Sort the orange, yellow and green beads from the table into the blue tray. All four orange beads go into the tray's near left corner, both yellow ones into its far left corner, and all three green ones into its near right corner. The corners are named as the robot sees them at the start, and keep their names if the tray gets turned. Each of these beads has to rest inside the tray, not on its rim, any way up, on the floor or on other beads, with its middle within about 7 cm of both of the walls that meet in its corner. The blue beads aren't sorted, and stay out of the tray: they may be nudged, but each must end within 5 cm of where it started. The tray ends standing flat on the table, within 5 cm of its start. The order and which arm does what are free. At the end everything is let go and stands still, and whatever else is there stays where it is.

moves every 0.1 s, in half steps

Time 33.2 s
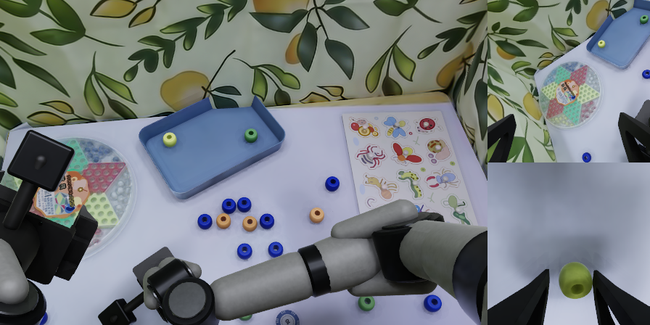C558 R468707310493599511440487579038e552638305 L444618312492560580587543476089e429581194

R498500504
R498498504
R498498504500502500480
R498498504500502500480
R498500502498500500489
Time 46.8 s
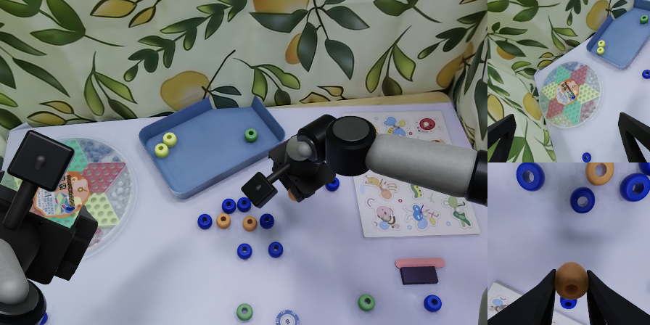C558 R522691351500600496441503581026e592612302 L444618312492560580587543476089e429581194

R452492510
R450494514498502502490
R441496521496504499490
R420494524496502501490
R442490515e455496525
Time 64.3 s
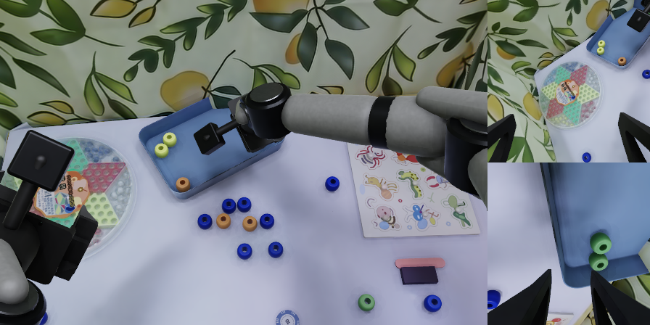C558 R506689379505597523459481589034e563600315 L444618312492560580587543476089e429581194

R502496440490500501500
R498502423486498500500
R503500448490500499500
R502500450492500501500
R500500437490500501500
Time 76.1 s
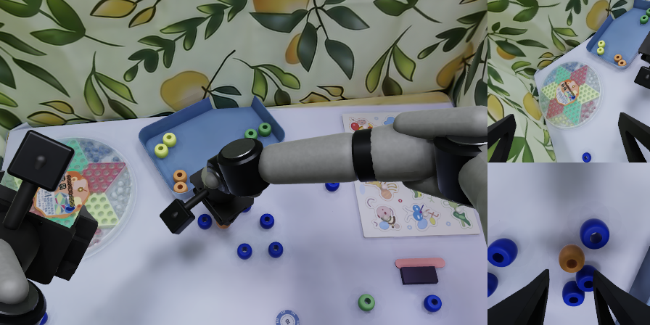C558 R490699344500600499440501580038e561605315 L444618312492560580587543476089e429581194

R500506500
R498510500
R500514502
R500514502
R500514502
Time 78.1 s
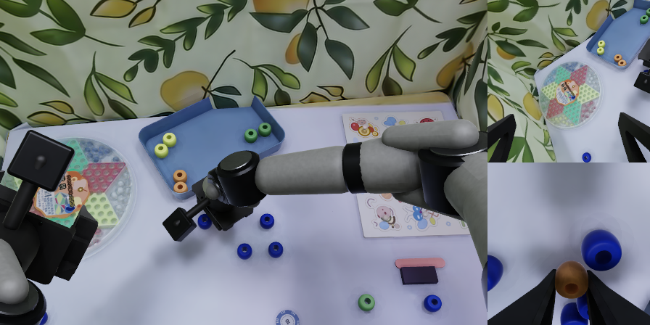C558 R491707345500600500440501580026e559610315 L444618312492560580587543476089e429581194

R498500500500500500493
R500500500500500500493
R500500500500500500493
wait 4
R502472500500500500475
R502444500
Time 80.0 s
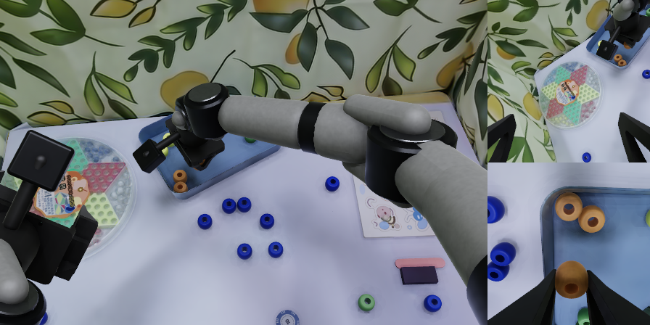C558 R478694369501600501446500584026e543607316 L444618312492560580587543476089e429581194

R485556506
R488532502
R488522500
R488520500
R494526499
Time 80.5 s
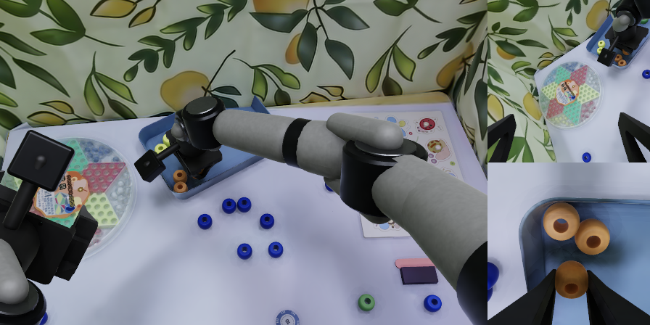C558 R477703369501600500446501584026e537612315 L444618312492560580587543476089e429581194

R496522498
R488510497
R483502494
R481498494
R488496498
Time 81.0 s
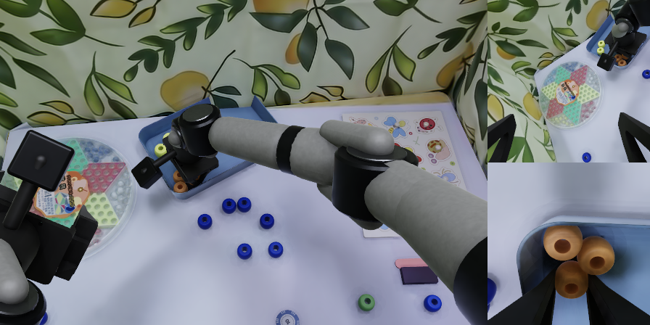C558 R475706368500600499446501584026e535614314 L444618312492560580587543476089e429581194

R492498499
R492500499
R492500497
R494500499
hold
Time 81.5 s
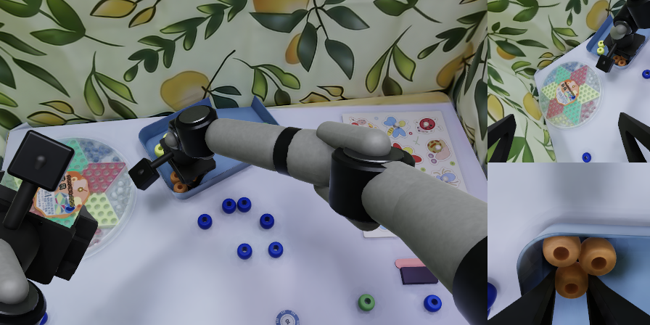C558 R474706367500600500446501584026e535614314 L444618312492560580587543476089e429581194

R498498502500502500514
R498498502500502500509
R498498502500502500508
hold
hold
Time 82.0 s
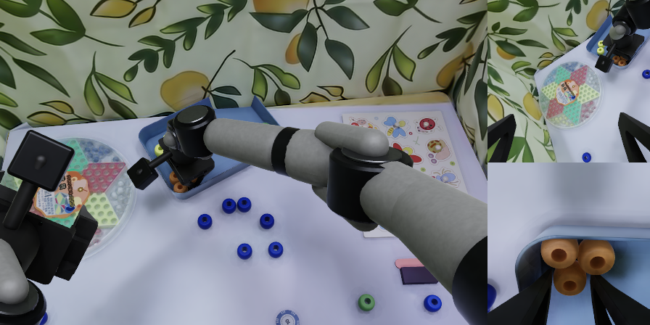C558 R474706367500600500446501584034e535613314 L444618312492560580587543476089e429581194

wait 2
R500470500
R500440500
R513422494502486500500
R534430488502472500500
R562458476500466498506
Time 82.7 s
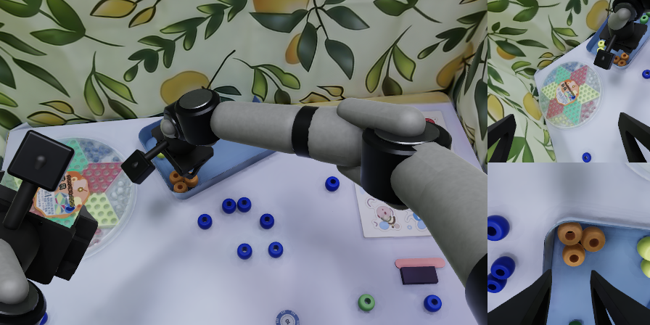C558 R474692364498600501436498577035e544606316 L444618312492560580587543476089e429581194

R572476469502464498506
R549492478500478500500
R545496477500478502500
R549494466502468502500
R542496473502478500500
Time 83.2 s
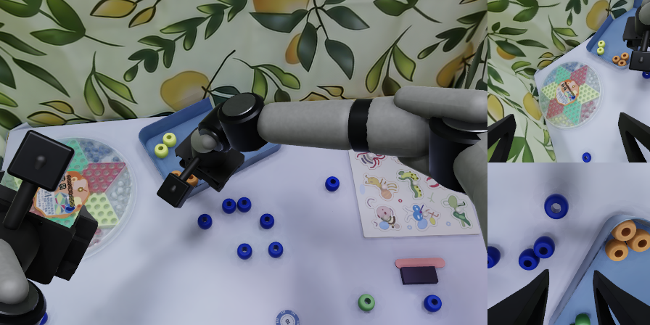C558 R486690356498600501419498558039e559599316 L444618312492560580587543476089e429581194

R547500480502480500500
R552498468504468502500
R540498473502476500500
R547500478502478500500
R550496468504468502500
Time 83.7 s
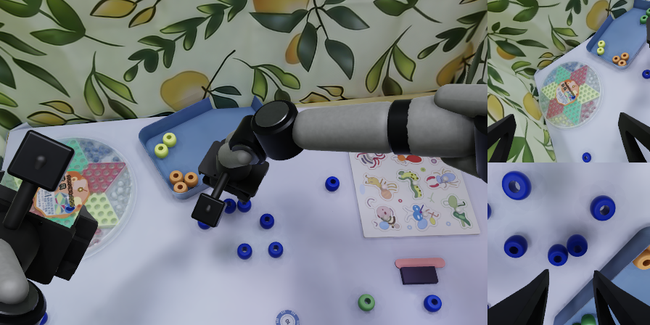C558 R495690350496600502410496543039e568595314 L444618312492560580587543476089e429581194

R542498471502476500500
R547498478502478500500
R549494466504466502500
R540496471502478500500
R546500474502480500500
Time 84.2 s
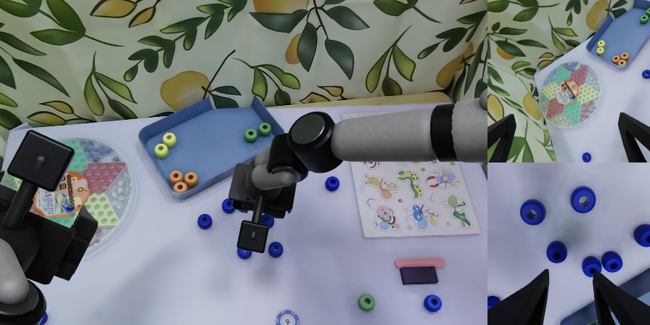C558 R507690341495600504402494518039e577588309 L444618312492560580587543476089e429581194

R549496464502468502500
R540498469500476500500
R545500475502478498500
R547496464504468502500
R540498467500476500500
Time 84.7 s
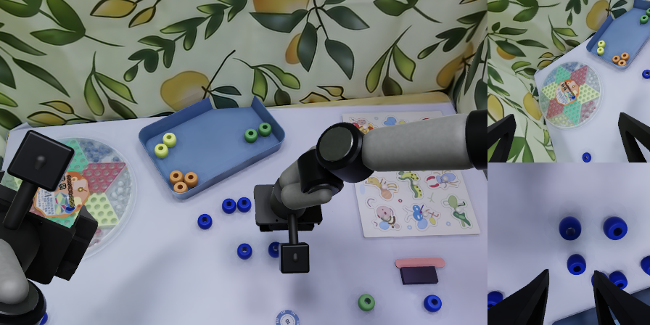C558 R515690334493600505400493494039e582583305 L444618312492560580587543476089e429581194

R546498472500478500500
R547494466504468502500e534482472
R542498469502478500500e529488475
R546502468500480498500
R548500456502468500500
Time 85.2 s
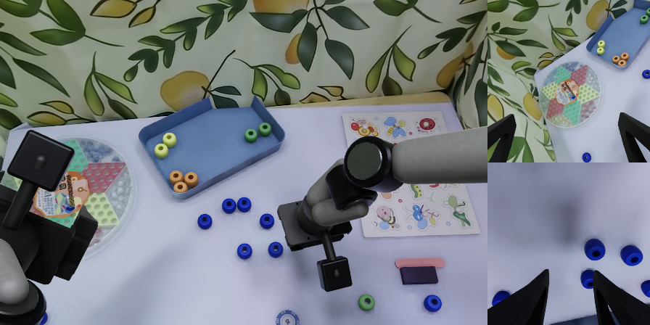C558 R525690328491599507404493474039e588580300 L444618312492560580587543476089e429581194

R539498465500478500500
R544498471500480500500
R547494464504468501500
R543498465500478498500
R542498467500478498500
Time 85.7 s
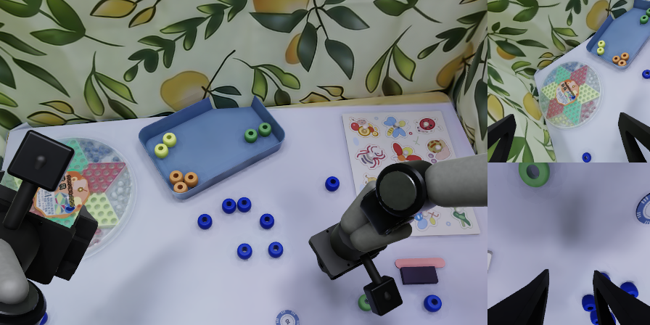C558 R536690319490599507413495451039e593576292 L444618312492560580587543476089e429581194

R543494463504468502500
R543498465500480500500
R544502467500480498500
R543500465504468501500
R541502463500478498500e529500463
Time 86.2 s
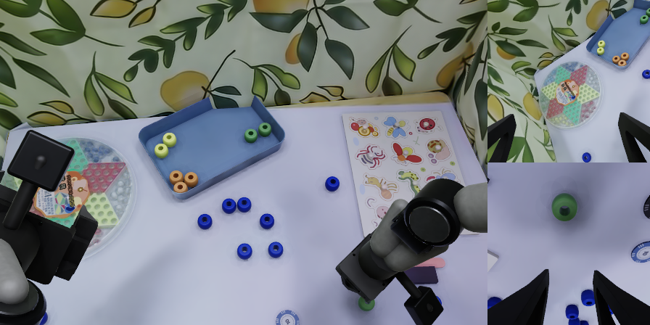C558 R546690311488599508428497431039e597572286 L444618312492560580587543476089e429581194

R534508474502484498500e530510470
R527514477504482501500
R533522462498482500500
R522514472498486500500
R509514489500490500500e515516492
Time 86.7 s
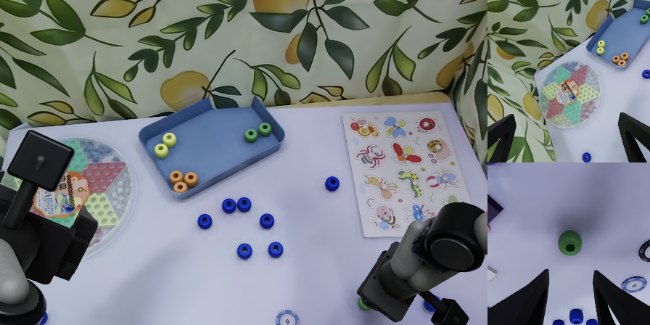C558 R552694306488599509440500420039e601574282 L444618312492560580587543476089e429581194

R505516495502494502500e517522496
R506520485498496500500
R506518481496496499500
R501512492498494500500
R503512494
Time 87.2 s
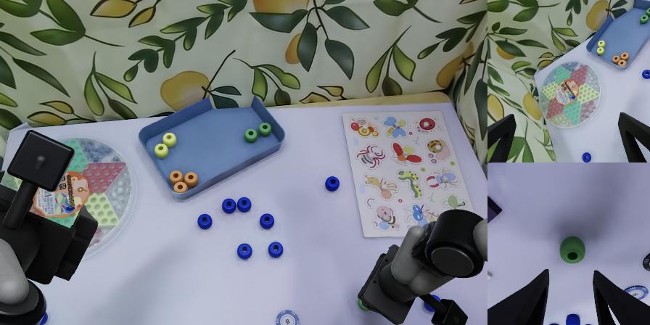C558 R553697306487599509443500418039e602577282 L444618312492560580587543476089e429581194

R501514492498496500500e510518499
R501514492498496500500e510518497
R505508491
R507502489
R507500491
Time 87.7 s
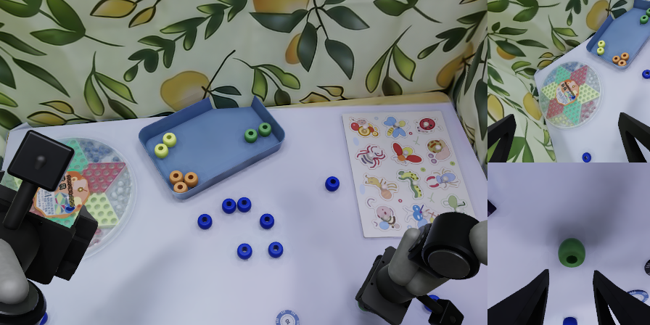C558 R552699306486599509445500416039e603580283 L444618312492560580587543476089e429581194

R507500493
R505500493
R503500494
R501500496
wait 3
R500506498
R500510498
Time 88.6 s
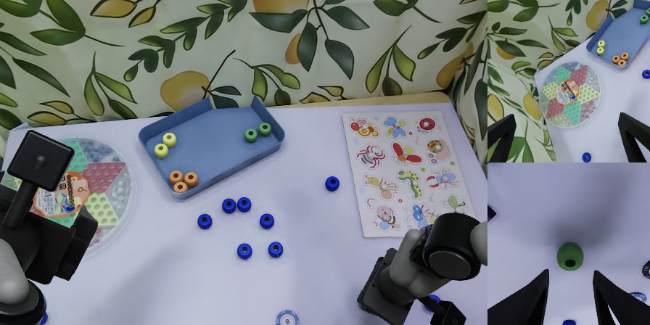C558 R553699305487599508445499416039e603580282 L444618312492560580587543476089e429581194

R500514500
R501514504
R499514506
R497512506
R497512508
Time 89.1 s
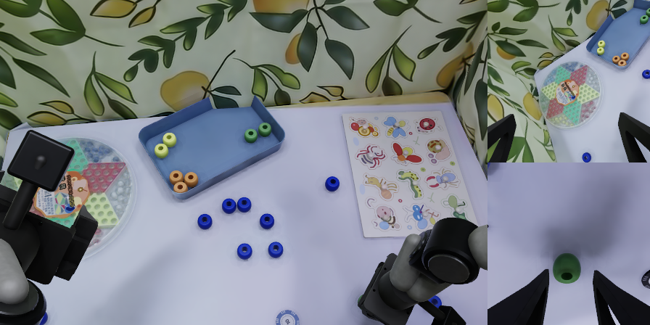C558 R554702304487599507445498417039e603582284 L444618312492560580587543476089e429581194

R495512509
R495514509
R495514511
R495514511
R494514513
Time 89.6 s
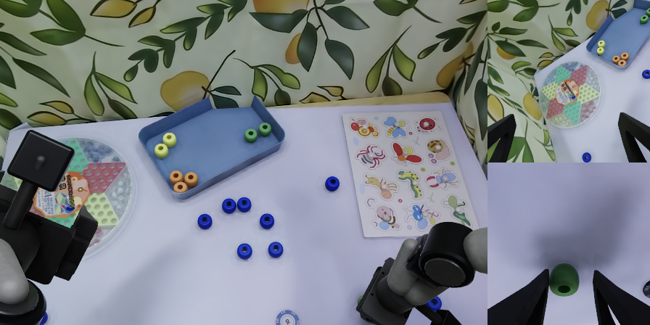C558 R554705303487599506445497417039e603584285 L444618312492560580587543476089e429581194

R494512515
R494512515506500501500
R494508513
R495504511
R496502514
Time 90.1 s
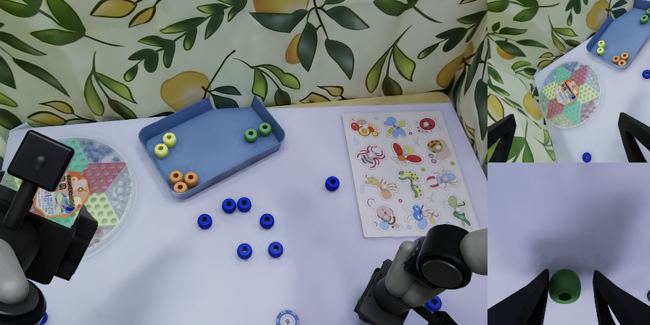C558 R553707303487599506445498417039e602586286 L444618312492560580587543476089e429581194

R496502514504498501479
R496502514504498501479
R495502511504500501489
R495500507504500502492
R499500504502500500492
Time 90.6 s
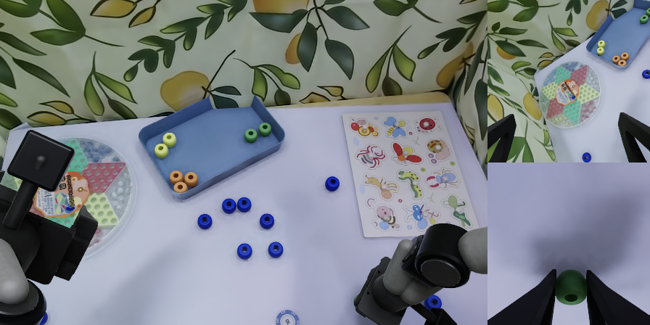C558 R552707305486599508445499416026e602586287 L444618312492560580587543476089e429581194

R502500502500500500492
hold
hold
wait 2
R500468500500500500475
R500436500500502498490
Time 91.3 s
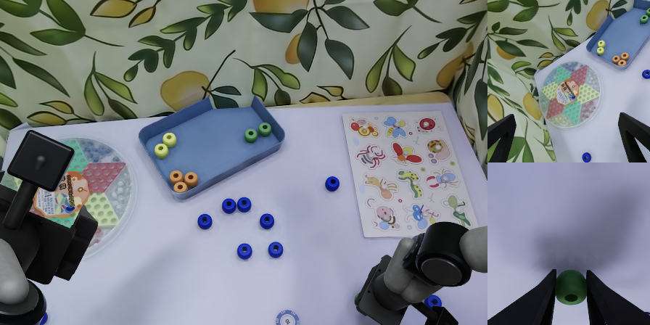C558 R552704305487599509446500416026e602584286 L444618312492560580587543476089e429581194

R487414527502510498490
R477414552504518497490
R467444568506516497490
R468474564506512497490
R469494557502512496490
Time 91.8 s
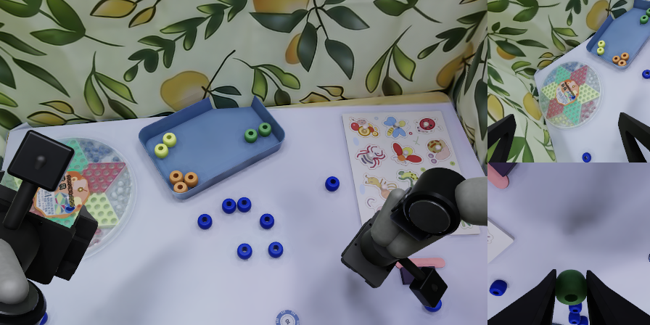C558 R546690319490599514435504424026e601578286 L444618312492560580587543476089e429581194

R478498531501508496490
R475500537502506496490
R472504547501510496490
R464502564502512498490
R473502537
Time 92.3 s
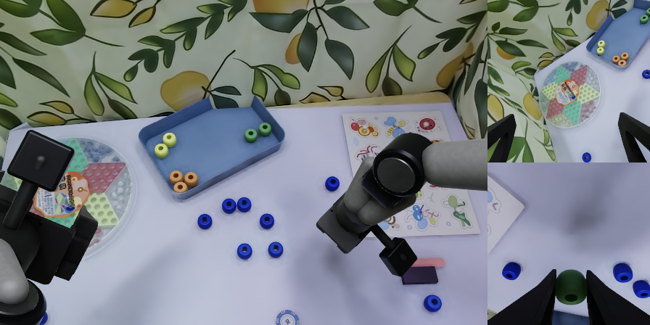C558 R539689333493598518429507430026e595581294 L444618312492560580587543476089e429581194

R476504531500506498490
R472506543501510496490
R462500564504510497490
R471500537
R476504533502506498490e483524520
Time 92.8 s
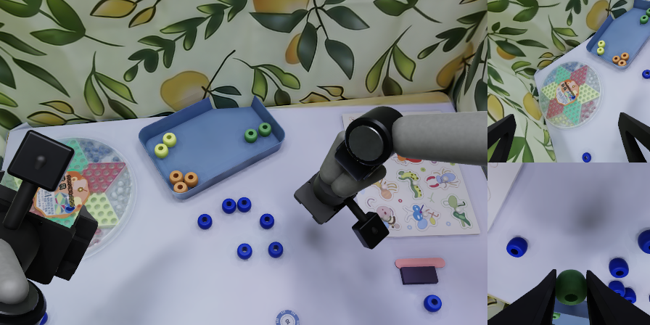C558 R533689345496598520424511436026e589585301 L444618312492560580587543476089e429581194

R474506545502512498490e477528525
R464504560504514499490
R472502533
R472502533500504498490
R470504547500508498490
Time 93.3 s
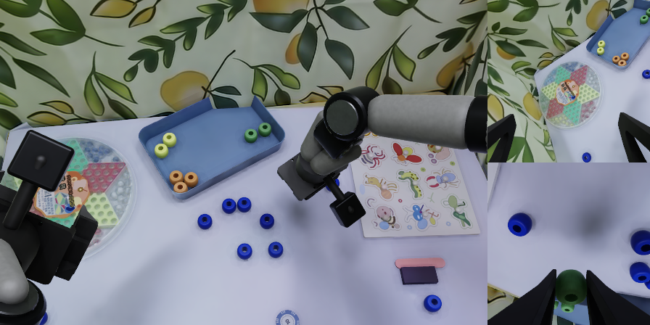C558 R527690357500597523418513444026e582590307 L444618312492560580587543476089e429581194

R462502562504512499490
R467500534502506500490
R472504531502506498490
R472506545502510498490
R462502562504512499490
